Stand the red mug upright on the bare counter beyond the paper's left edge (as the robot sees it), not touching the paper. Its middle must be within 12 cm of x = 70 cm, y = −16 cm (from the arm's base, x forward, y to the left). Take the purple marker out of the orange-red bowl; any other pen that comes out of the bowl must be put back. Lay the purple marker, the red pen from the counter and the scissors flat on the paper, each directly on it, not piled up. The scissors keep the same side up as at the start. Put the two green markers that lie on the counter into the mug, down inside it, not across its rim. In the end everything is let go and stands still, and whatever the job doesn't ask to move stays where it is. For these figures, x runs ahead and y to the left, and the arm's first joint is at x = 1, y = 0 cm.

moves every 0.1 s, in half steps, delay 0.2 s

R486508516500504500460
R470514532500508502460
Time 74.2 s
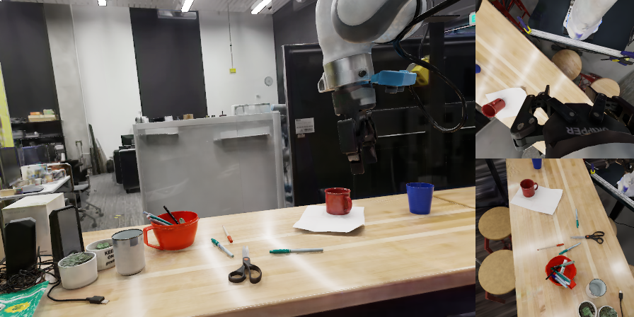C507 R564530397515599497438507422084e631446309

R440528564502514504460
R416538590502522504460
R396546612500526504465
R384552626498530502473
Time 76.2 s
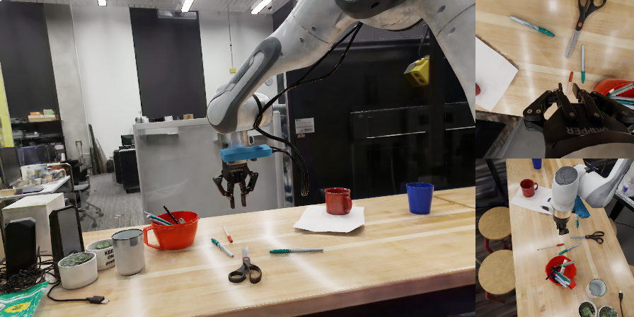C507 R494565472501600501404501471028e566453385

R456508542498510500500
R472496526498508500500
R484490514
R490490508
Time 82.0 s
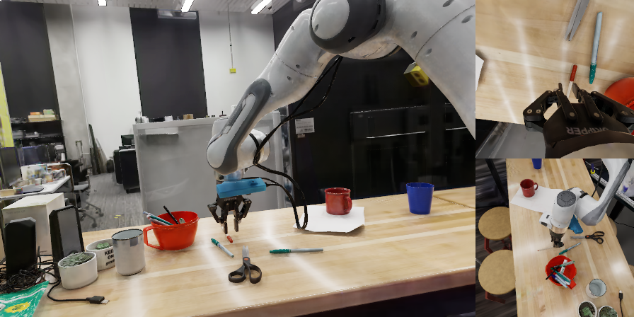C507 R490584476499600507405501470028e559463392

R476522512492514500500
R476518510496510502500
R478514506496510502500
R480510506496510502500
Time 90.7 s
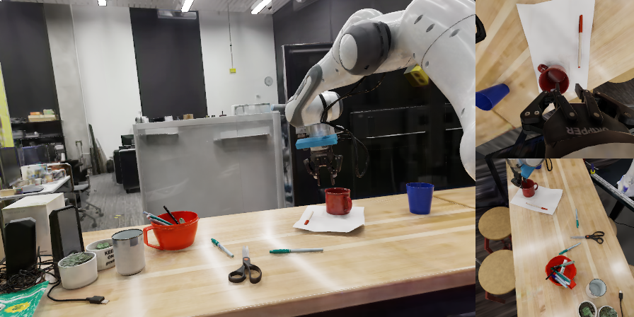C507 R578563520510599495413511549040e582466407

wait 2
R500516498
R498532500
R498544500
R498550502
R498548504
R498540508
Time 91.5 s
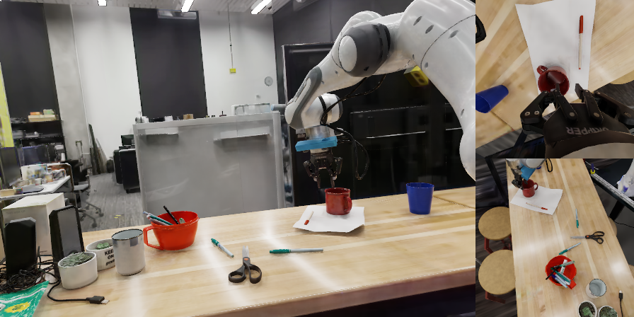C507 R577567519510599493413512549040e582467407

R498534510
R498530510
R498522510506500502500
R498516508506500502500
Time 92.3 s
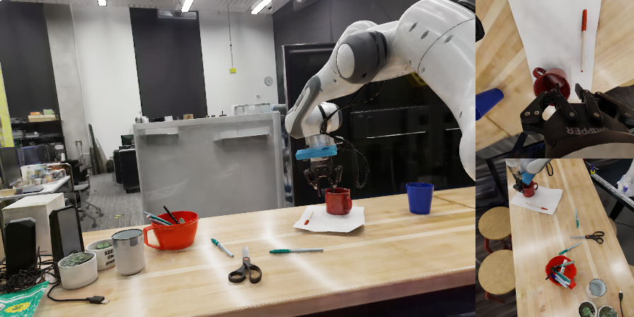C507 R577573519510599493413512549040e582470409

R500508504
R500506500
hold
hold
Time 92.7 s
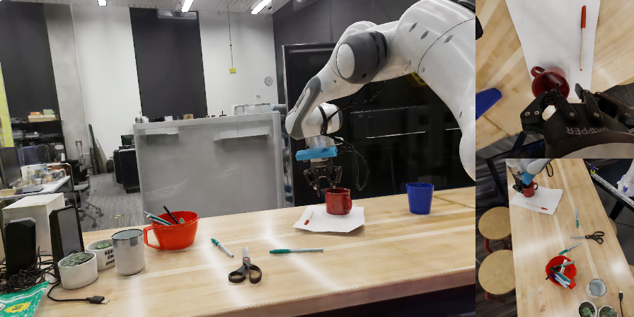C507 R577574520510599495413511549040e582470409

hold
R500496498
R500496498
R500496498
R500496498
R500496498
R500496498
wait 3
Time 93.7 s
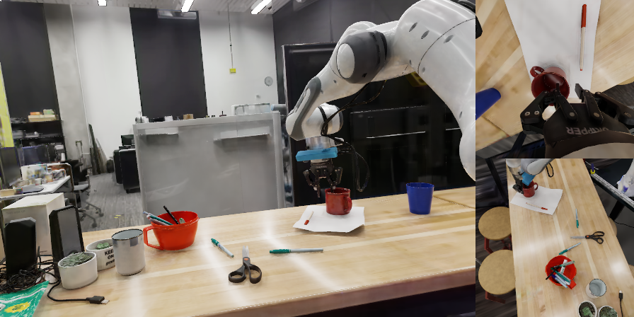C507 R577574520509599496413510549040e582469409

hold
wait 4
R500500498498500500460
R500502498498500500460
R500502498498500500463
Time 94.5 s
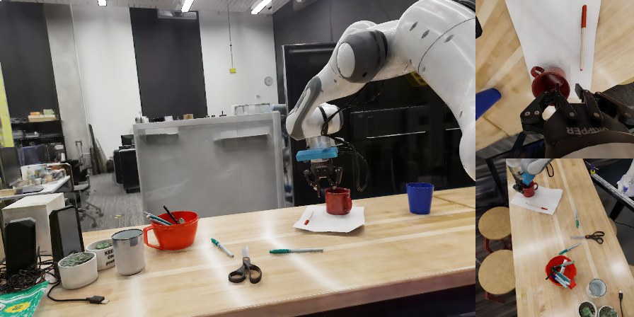C507 R577574520509599495413510549037e582469409

R500502498498500500472
R500502498498500500480
R500502498498500500489
R500478500500500500493
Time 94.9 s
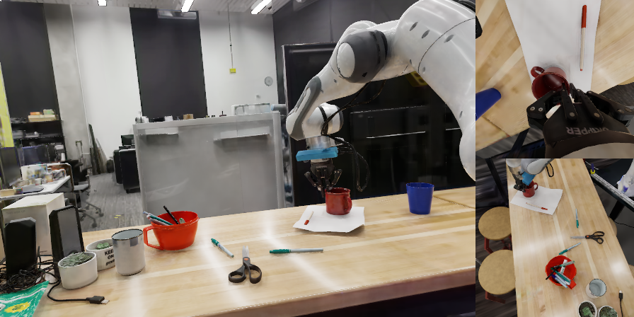C507 R577574520509599495413510549007e582469409

R500454500500500500493
R478426488500490500493
R456402478500480500493
R414414454500476500493
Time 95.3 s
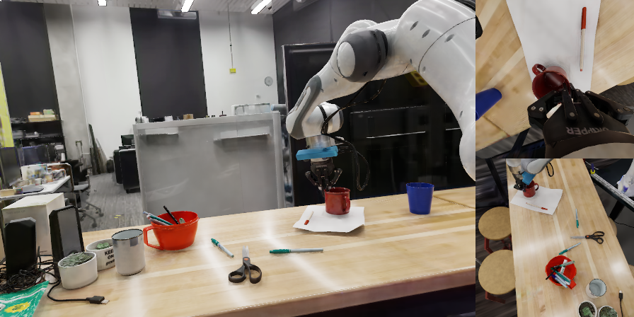C507 R577572519509599495413510548007e582468408

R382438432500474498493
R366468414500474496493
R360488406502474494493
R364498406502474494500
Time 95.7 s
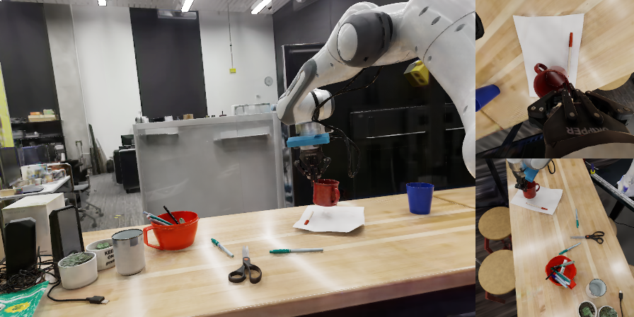C507 R563561514507600496408508538004e580462403

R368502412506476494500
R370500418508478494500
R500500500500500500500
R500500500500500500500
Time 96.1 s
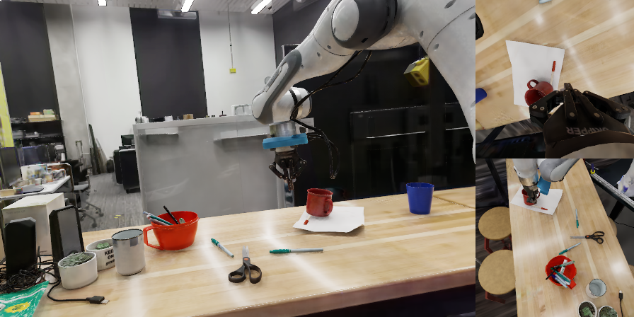C507 R540560499508600494403509522000e574457395

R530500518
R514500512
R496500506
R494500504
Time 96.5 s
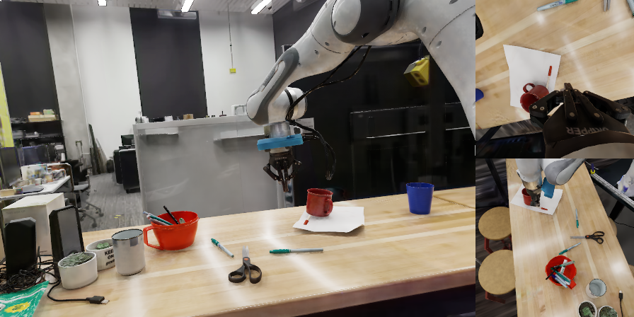C507 R538560497508599494403509521000e573456394

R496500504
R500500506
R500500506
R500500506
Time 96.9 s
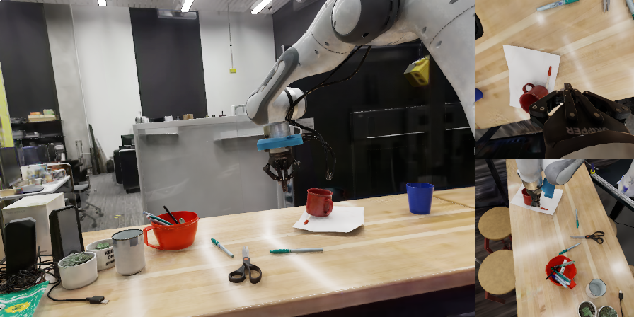C507 R537560496508599494402509520000e574456394

R516500520502504502540
R534500532504508504540
R564502556506512508537
R588502578510516512529
R596504588512516514521
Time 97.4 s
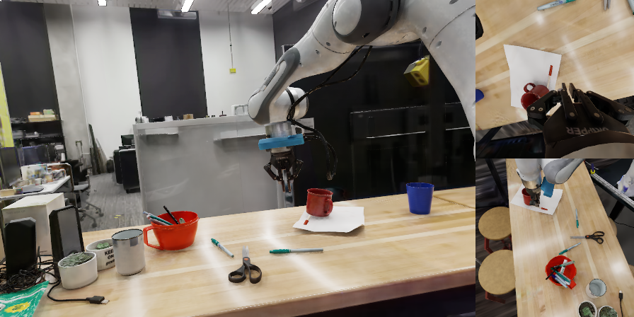C507 R540560498507600494403508523019e575456395

R596508590512516514513
R570510576510512510505
R546510562510508508500
R518510544508504504500
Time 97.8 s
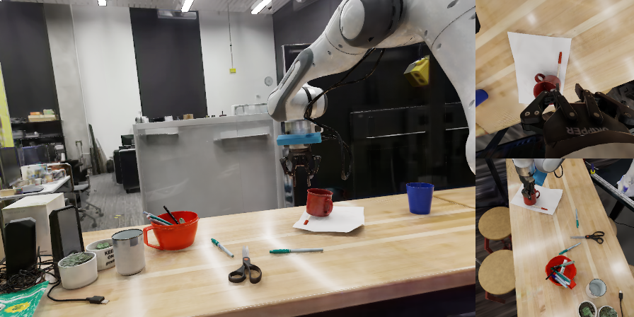C507 R554560507501600497405501531040e580456397

R502508530506500502500
R494508524
R494506522
R494506520
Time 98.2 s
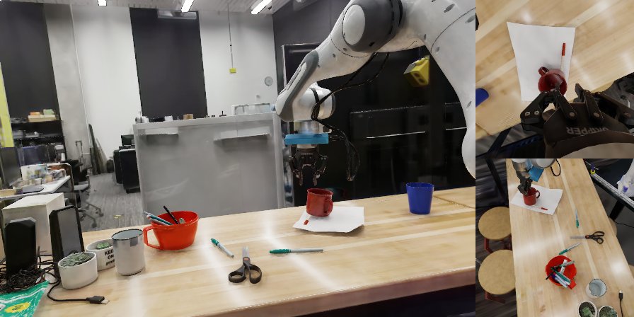C507 R559560511498600498406499534040e582458399

R496508518
R496508516
R498506512
R500502506
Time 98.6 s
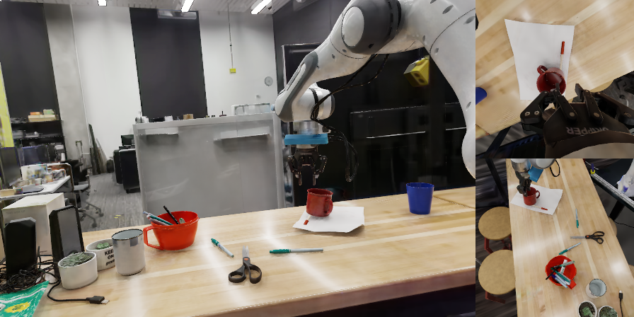C507 R558561513498600500406498534040e581459400

hold
hold
hold
hold
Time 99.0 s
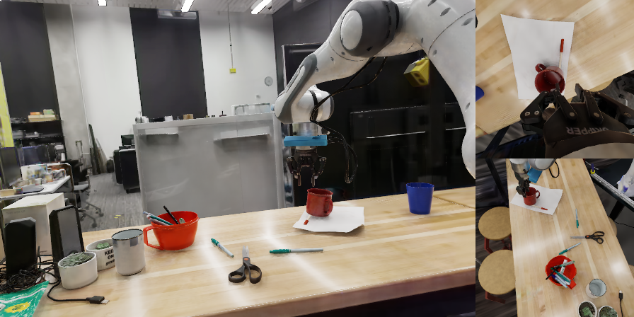C507 R558561514498600500406498534040e581459401

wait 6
R502516498
R504534498
R504546500
R506556500
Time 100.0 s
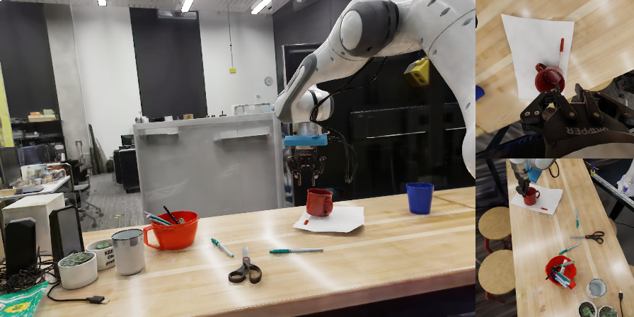C507 R558561514498600500406498534040e581460401

R506552502
R504544502
R504536502
R502530502
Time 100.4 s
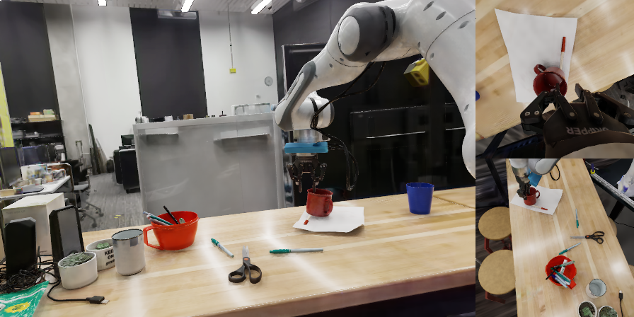C507 R559568514498600500406498534040e580462402

R502522500
R502514500
R502510500
R502506500
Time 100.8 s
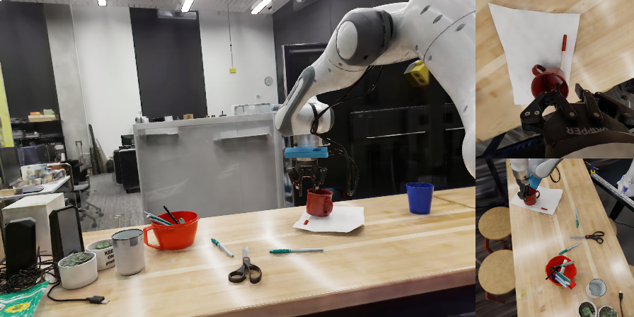C507 R559571514498600500406499534040e580463403

R502506500
R502506500
R502506498
R502506498
R502504498
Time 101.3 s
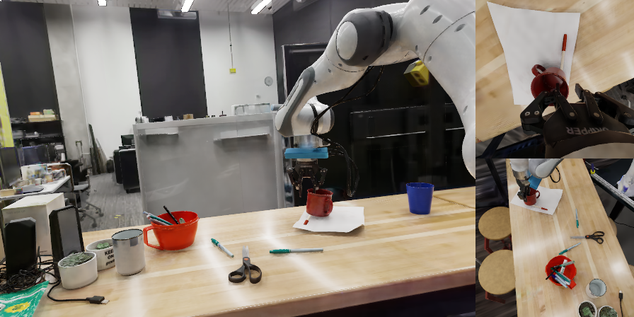C507 R559572514498600500406498534040e580463403

hold
hold
hold
hold
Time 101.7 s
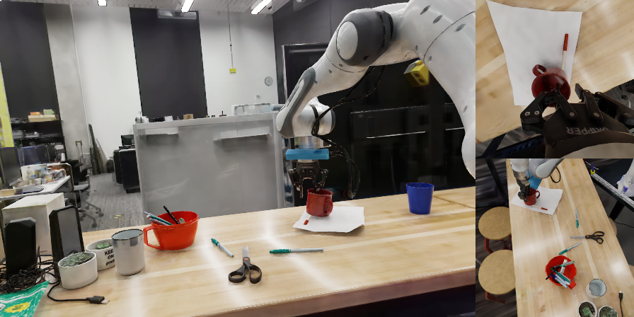C507 R559572514498600500406498534040e580463404

hold
hold
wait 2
R500498500500500500460
R500498500500500500460
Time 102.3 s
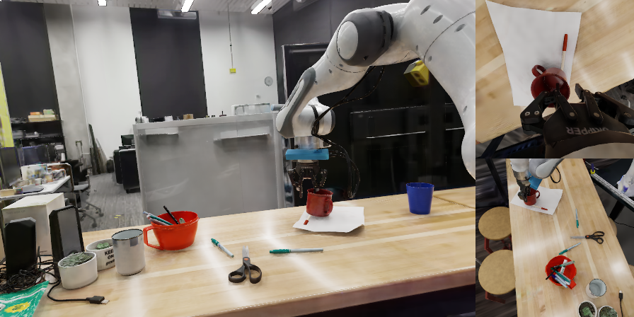C507 R559572514498600500406498534040e580463404

R500500500500500500463
R500500500500500500472
R500500500500500500480
R500500500500500500489
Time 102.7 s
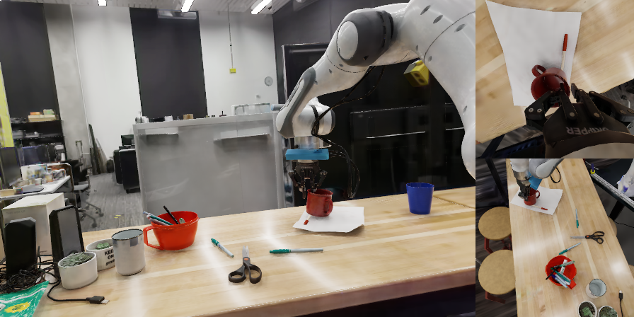C507 R559572514498600500406498534011e580463404

R498478500500500500493
R500454500500498500493
R480428486500488496493
R460406472498476494493
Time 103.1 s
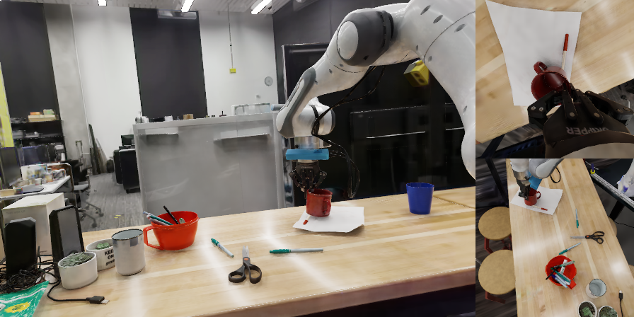C507 R559572514498600501406497534007e580462403

R422420440498470490493
R392444416496470488493
R376472398496470486493
R372492390496470486493
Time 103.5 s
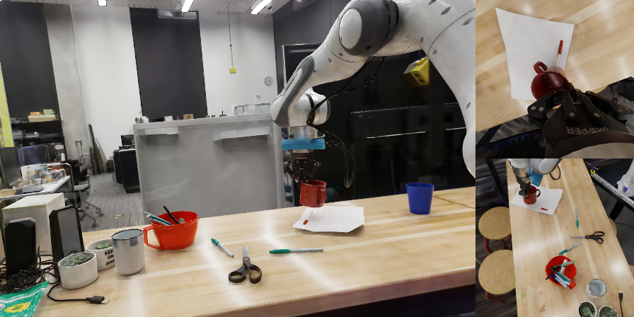C507 R549561511498600502402498522007e579458399

R378498390498472486493
R384498394500474486493
R386496400502476486493
R386494404502476486493
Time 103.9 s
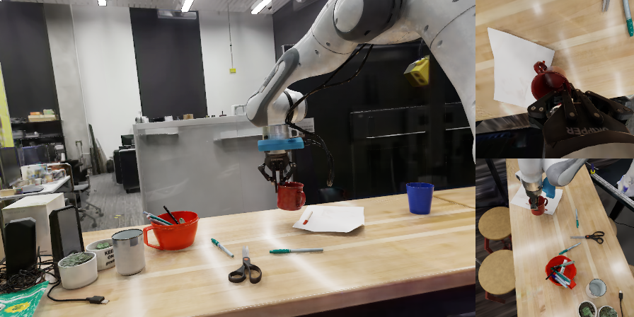C507 R526562495502600500400502503007e573455392

R386498408504478486493
R388504412504478488493
R416526432504484488493
R444548452504488488493
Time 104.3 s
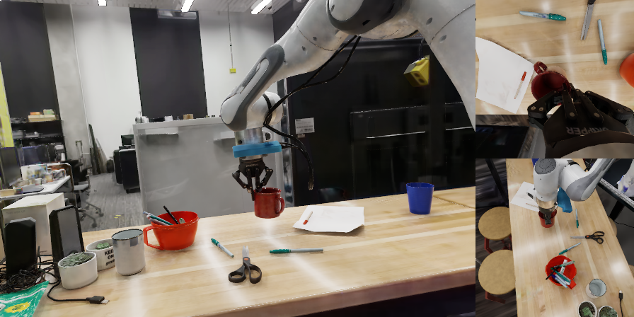C507 R506563480505600500401505488007e567454388

R478560482504494490493
R498566504504500492493
R508556514504504494493
R508542516506504496493
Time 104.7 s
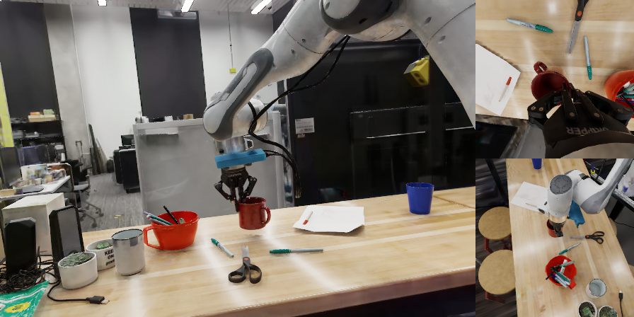C507 R498570472508600500402508480007e563456387

R508524516506504496493
R506508514506504496493
R506500512504504496493
R508500512504504496493
